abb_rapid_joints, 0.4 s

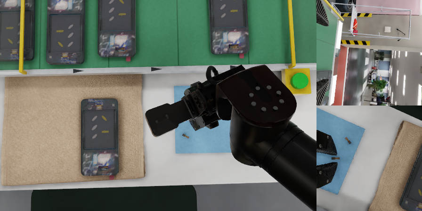R joints -76 -59 101 -99 -4 15 60, 413 -256 26, -7 16 -98, 93 38 0, 15. L joints 21 19 8 -112 25 -2 5, 497 362 165, 100 9 -4, 9 -99 8, 95. Camera 341 -201 840, 12 2 -99, -2 -100 -3
T_ROB_R: MoveAbsJ [-76.2,-59.0,101.3,-99.3,-3.8,15.4,59.7], vmax, fine, tool0;
T_ROB_R: g_MoveTo 15.3;
T_ROB_L: MoveAbsJ [21.4,19.4,7.6,-111.7,24.5,-2.5,5.3], vmax, fine, tool0;
T_ROB_L: g_MoveTo 94.6;

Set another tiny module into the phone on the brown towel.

T_ROB_R: MoveAbsJ [-75.8,-58.7,101.5,-98.7,-3.7,15.1,59.2], vmax, fine, tool0;
T_ROB_R: g_MoveTo 0.0;
